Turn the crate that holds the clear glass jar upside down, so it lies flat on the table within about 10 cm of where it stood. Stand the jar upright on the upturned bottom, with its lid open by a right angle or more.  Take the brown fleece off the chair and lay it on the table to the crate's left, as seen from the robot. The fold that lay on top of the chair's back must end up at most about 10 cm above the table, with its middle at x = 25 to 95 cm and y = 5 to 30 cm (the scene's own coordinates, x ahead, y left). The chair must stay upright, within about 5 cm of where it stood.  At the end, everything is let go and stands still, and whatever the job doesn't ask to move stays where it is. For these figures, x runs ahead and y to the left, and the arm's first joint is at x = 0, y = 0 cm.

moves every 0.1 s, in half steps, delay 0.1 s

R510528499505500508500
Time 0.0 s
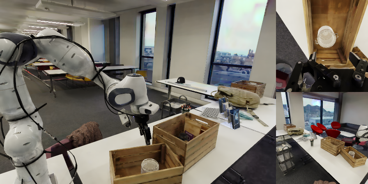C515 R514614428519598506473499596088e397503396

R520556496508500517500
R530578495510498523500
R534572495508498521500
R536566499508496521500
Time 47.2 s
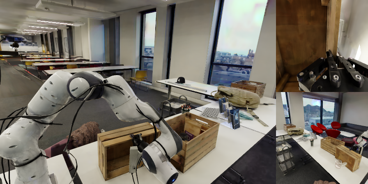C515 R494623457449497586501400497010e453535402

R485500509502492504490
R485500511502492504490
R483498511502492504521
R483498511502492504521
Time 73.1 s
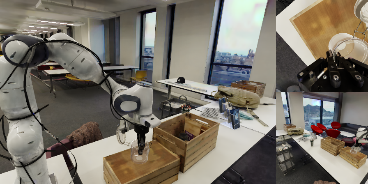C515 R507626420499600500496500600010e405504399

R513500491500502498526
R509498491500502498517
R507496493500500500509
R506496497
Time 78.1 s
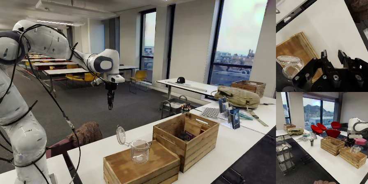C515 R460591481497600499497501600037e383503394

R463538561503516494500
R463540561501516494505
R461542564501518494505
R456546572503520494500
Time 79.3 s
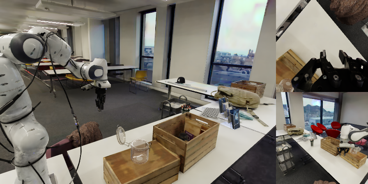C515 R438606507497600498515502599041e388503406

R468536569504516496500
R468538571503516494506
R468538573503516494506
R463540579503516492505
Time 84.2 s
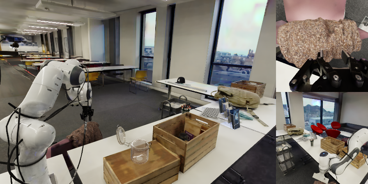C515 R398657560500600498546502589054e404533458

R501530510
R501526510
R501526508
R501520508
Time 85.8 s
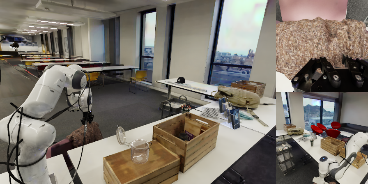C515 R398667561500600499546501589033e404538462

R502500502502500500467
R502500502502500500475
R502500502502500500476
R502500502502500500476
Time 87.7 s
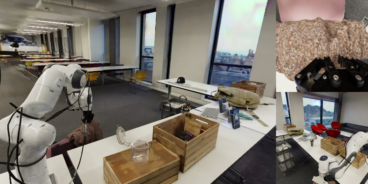C515 R398663563501600502546498589024e403536460

R495386484
R492376479492500505490
R488366477492500505490
R486358475492498505490
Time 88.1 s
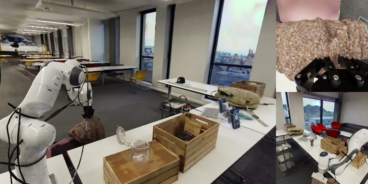C515 R400652564502600503547496588024e402531457

R484356475492498505490
R484356475493498507490
R484348475493494507490
R486338475493490507490
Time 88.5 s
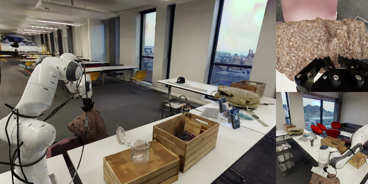C515 R400635565503600503547496588024e400525451

R486324475493486507490
R486314473491484507490
R484358473491488507490
R484358473493486507490
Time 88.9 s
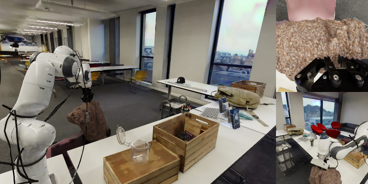C515 R400613565503600503544496590024e398520446

R484356475493484507490
R494340472491482507490
R505324469491480507490
R502362472493484509490
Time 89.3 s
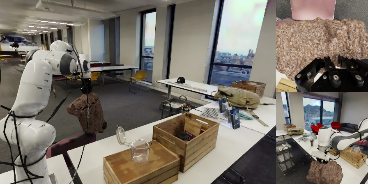C515 R401594564504600503539496592024e397518443

R523400466493478507490
R545436460492472505490
R564452454492468503490
R551462458492474503490
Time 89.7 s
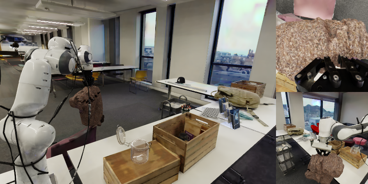C515 R408584563504600503530496595024e398517441

R554466455492474503490
R558470451492474501490
R568474448492470499490
R556476449494476499490
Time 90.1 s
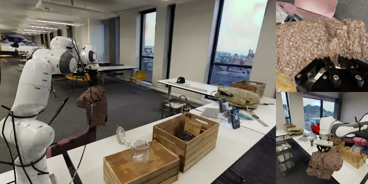C515 R419583561505600503519496598024e401516440

R562478447494474499490
R566480446494474499490
R574480446496470496490
R560480451496476496490
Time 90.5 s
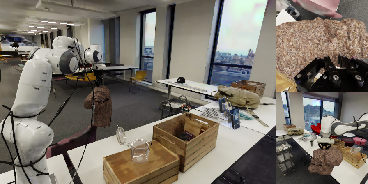C515 R431583557506600502509497600024e403516438

R562482453498474496490
R564482454498472496490
R574482454499470494490
R561482457500476496490
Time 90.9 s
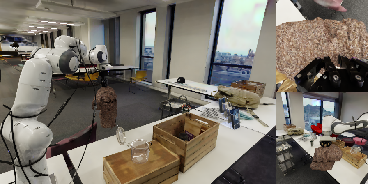C515 R443583554508600503499497600024e405515436

R565482456498474496490
R565482456498472496490
R572482456497470494490
R559482461499476494490
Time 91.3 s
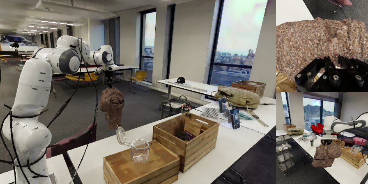C515 R455583551510599504488497599024e408515435

R563484459499474494490
R565484458499472494490
R572484456497470494490
R559482461498476496490
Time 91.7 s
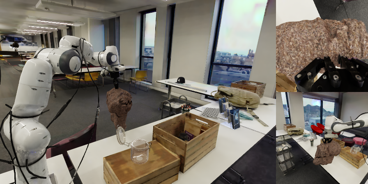C515 R467584548512599506478497598024e410515434

R561482461498474496490
R565484464498472496490
R575486465500470496490
R562488473500474496490
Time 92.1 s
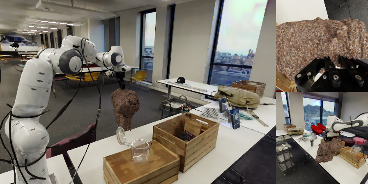C515 R478583543514599507468498595024e413515432

R564490474500474496490
R566490476500472496490
R572488476500472496490
R563486481498476498490
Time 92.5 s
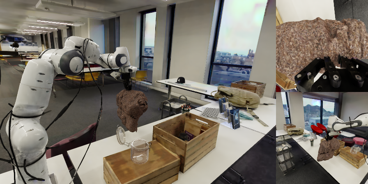C515 R490584540516598509458499591024e415516432

R559484483500478498490
R549482490500478500490
R544482494500480500490
R536482495500482500490
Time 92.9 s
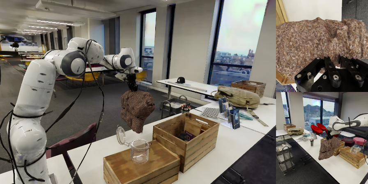C515 R499585537517598509451500587024e418517431

R530482497500484500490
R522480500500486500490
R518480500500486502490
R518480498502488502490
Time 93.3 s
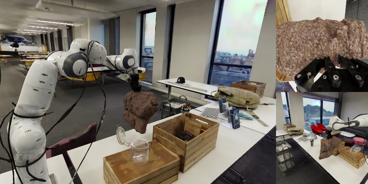C515 R503585536518598510448501585024e420518432

R518480498502488502490
R518480496502488502490
R512480499500488502490
R504480502500490502490
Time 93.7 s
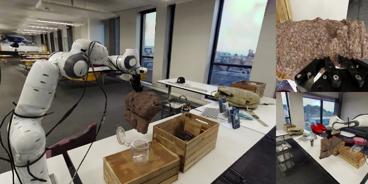C515 R507585535518598510445501584024e421519432

R498480504502492502490
R496480502500494504490
R494480503500494504490
R494480503500494504490
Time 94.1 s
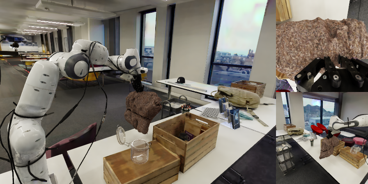C515 R507585535519598511445501583024e422519432

R492484501500494504490
R492488499
R492494497
R494498497
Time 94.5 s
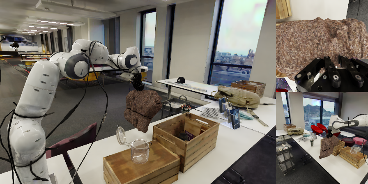C515 R507582536517598512442500582024e422519432

R496502498
R498504498
hold
hold
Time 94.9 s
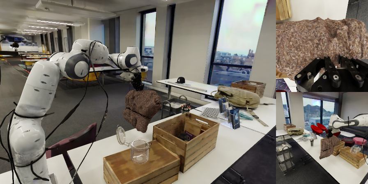C515 R506583535516598511442500582024e422519432

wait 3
R485522489
R470546478
R459564471
R440556455500502500490
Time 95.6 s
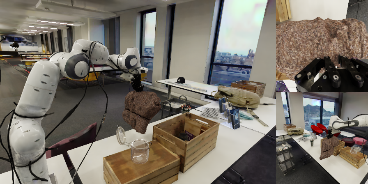C515 R505588535515598510442500581024e421518431

R425540440498502502490
R416522431
R407516424498504502490
R405518422498504502490
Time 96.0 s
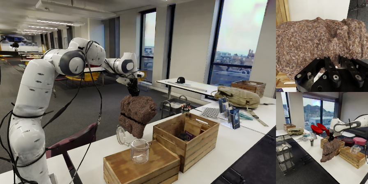C515 R495593529512599508441500581024e416514427

R405520422498504502490
R407520422498506502490
R409522421500506502490
R413522423500506502490
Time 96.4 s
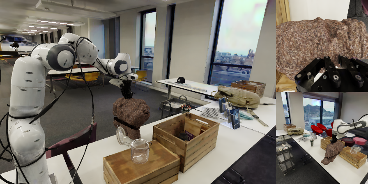C515 R482596521508600505440500580024e408509421

R415528423498506502490
R417534425496506504490
R419538427496506504490
R422542428496506504490
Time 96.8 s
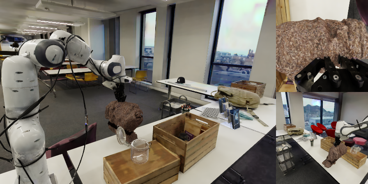C515 R471600512503600502441500581024e402506415

R424546430496504504490
R424546432498504504490
R426550434
R428552436
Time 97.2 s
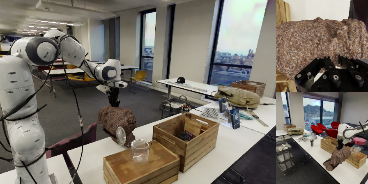C515 R460607504498600498441500581024e396504411

R428554436504504496490
R426554436503504494490
R424556434503504494490
R424556434505504494490
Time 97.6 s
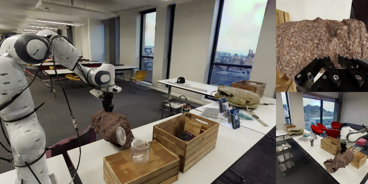C515 R450613497498600497441501580024e390503406

R422558432506506496490
R422558432506506496490
R424556434506506496490
R428560438505506494490
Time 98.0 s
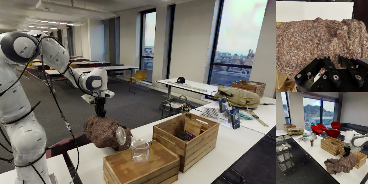C515 R439620489497600497440501580024e383503400

R433564441505506494490
R437564445505506494490
R445574448505506494490
R452582454505506494490
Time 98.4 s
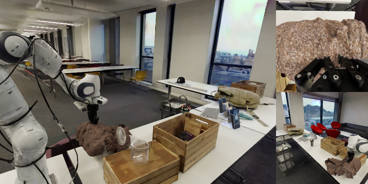C515 R429629483497600497440501580024e379503397

R467564465505506494490
R473568470505506494490
R480574476504506496490
R491568483504506496490
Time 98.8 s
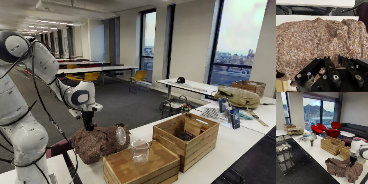C515 R425638479499600498440501580024e379503397

R497562488502506498490
R506550496502508498490
R510542499502508498490
R516536501502506496490
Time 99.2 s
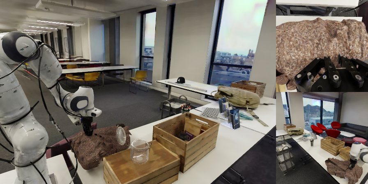C515 R424646479498600499441500580024e383503402

R522534504502506496490
R535528511503504494490
R544524520503506494490
R550522526503506494490
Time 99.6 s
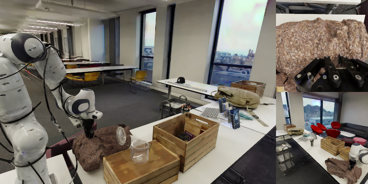C515 R426649480499600499441500580024e387503406

R553520530503506494490
R555522531503506494490
R553522530503506492490
R553526530505506492490
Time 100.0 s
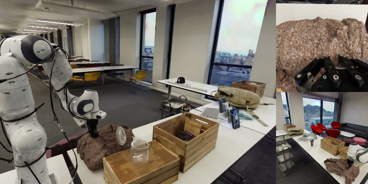C515 R433650485501600500441500581024e392504411

R550530526505504492490
R548534524507504491490
R546536520507504491490
R535532513505504494490
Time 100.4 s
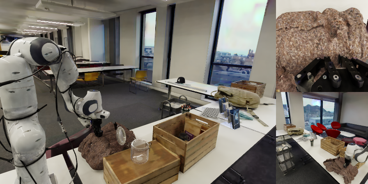C515 R439652490505600503441500581024e398505415

R529534508505504494490
R522532504505504494490
R520532500505504494490
R514528497504504496490
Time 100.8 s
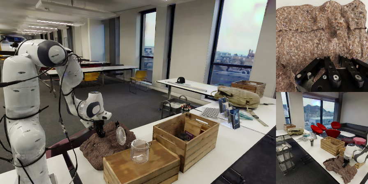C515 R443655492508600506441500581024e402507418

R514528497504504496490
R512528495504504496490
R512530497505504494490
R512530497505506494490
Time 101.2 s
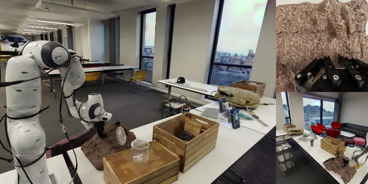C515 R444657493511599507441501580024e405508420

R508526495504506496490
R505522494
R503518494
R501514492
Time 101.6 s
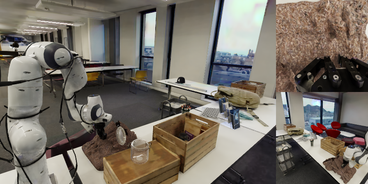C515 R445659494513599508441501581024e406509421

R501512492
R501512492
R499510492
R499508492
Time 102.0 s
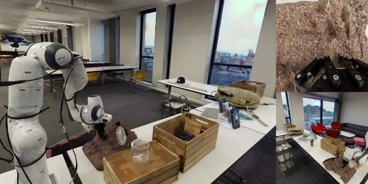C515 R446659494513599508442501581024e407509422

R499508492
R499508492
R500502496502502502515
R500496498500502502515
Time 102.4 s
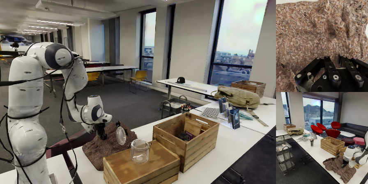C515 R446659494513599508442501581024e407509422

R500496498500502502529
R500496496500502502522
R498498496500500502514
R494498497500498502505
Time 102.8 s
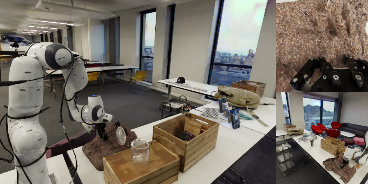C515 R447659494513599509443500582052e407509422

R492498499
R492498499
R492498499
R492498497
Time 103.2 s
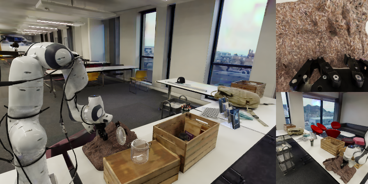C515 R446659494513599509443500582053e407509422

R494498497
R496498494
R497498494
R497448494
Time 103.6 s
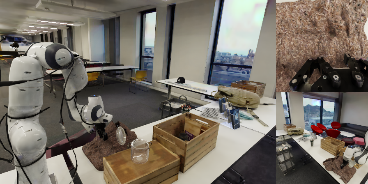C515 R446659494512599509442500582053e406508421

R500398496
R499352494
R501322490
R499308488497498494500
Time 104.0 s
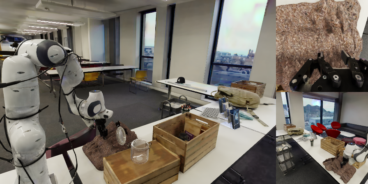C515 R446646495510599509443498582053e397506413

R499304490497500494500
R495358490
R491414493
R494464495
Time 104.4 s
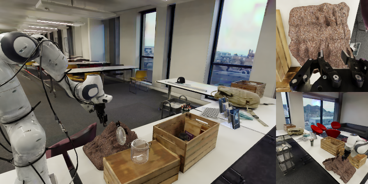C515 R446622494514599510443500582053e383503401

R496492496
hold
hold
R498498504
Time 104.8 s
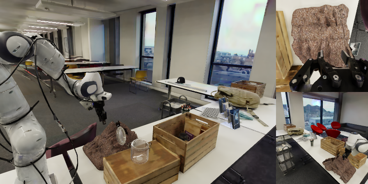C515 R446622493513599508443501582053e381503399

R501498506
R501496508
R503498506
R502498504
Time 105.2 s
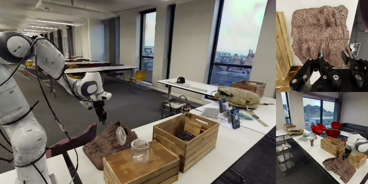C515 R445621493513599508443500582053e381503399

hold
hold
hold
hold
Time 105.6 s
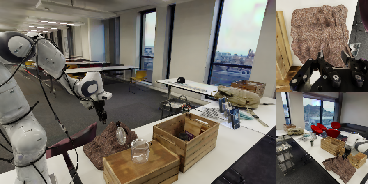C515 R446621494512599508443500582053e381503399

hold
hold
hold
hold
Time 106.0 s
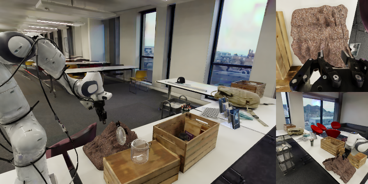C515 R446621494512599508443500582053e381503399

hold
hold
hold
hold
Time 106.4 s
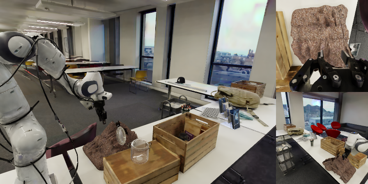C515 R446621494512599508443500582053e381503399

hold
hold
hold
hold
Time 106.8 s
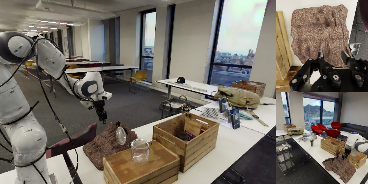C515 R446621494512599508443500582053e381503399

done
